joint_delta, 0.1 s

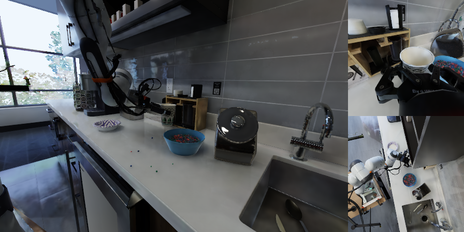R joints -15 14 25 -129 -105 119 -41, 638 -71 280, 60 -72 -34, -77 -64 0, 78. Camera -8 -443 433, 86 45 -23, 47 -88 3

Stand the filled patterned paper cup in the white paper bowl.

R501501501500499499502501
